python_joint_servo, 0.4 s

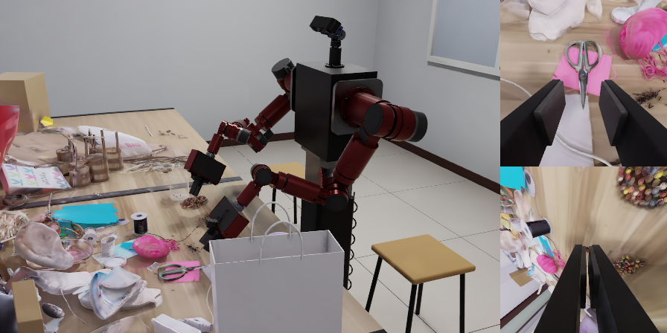R joints 145 -99 26 67 25 -69 -41, 527 -92 94, 52 30 -80, -79 -19 -58, 3. L joints -104 -113 109 -92 31 71 -18, 586 306 85, 68 0 -73, 1 -100 0, 34. Camera 938 1681 857, -32 -88 -34, -94 34 0
right.servo_j([2.530, -1.720, 0.448, 1.163, 0.431, -1.210, -0.718])
right.gripper.move(0.003)
left.servo_j([-1.814, -1.970, 1.898, -1.599, 0.534, 1.233, -0.309])
left.gripper.move(0.034)

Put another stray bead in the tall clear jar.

right.servo_j([2.791, -1.626, 0.462, 1.109, 0.826, -1.473, -1.395])
right.gripper.move(0.000)
